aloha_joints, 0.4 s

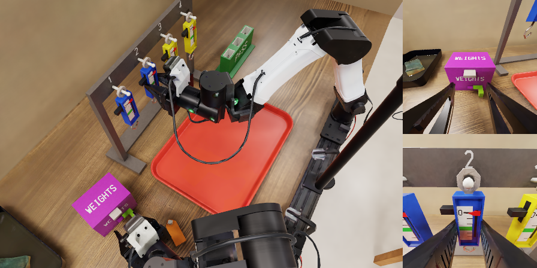R joints 45 119 68 50 44 0, 467 57 228, 100 2 -1, 2 -100 1, 36. L joints 38 108 17 71 47 15, 344 359 95, 96 -18 -21, -19 -98 0, 53. Camera 110 415 794, 26 -44 -86, -86 -51 0
[0.663, 1.879, 0.305, 1.235, 0.823, 0.261, 0.56, 0.788, 2.071, 1.193, 0.869, 0.768, -0.008, 0.39]

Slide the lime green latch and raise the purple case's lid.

[0.642, 1.894, 0.324, 1.238, 0.801, 0.252, 0.57, 0.788, 2.071, 1.193, 0.869, 0.768, -0.008, 0.62]
